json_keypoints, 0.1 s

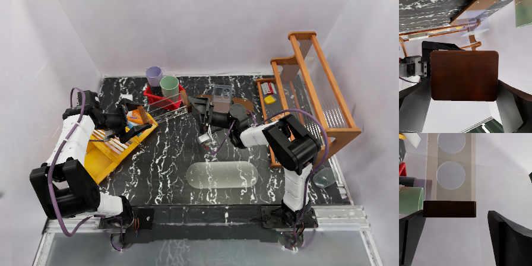R 378 60 212, 17 98 10, -26 -6 96, 84. L 331 236 211, 42 -65 -64, 90 37 22, 79. Camera -123 11 849, 51 2 -86, 0 -100 -2
{"right": {"points": [357.4, -57.8, 199.7, 391.5, 62.7, 162.4, 364.1, 56.8, 262.2]}, "left": {"points": [280.7, 313.7, 287.2, 375.5, 254.1, 221.6, 286.2, 217.8, 199.9]}}

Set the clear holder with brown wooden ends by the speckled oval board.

{"right": {"points": [361.1, -48.1, 194.5, 397.9, 71.1, 155.1, 372.1, 66.9, 256.0]}, "left": {"points": [280.7, 313.7, 287.2, 357.2, 246.7, 217.2, 304.7, 225.3, 204.4]}}
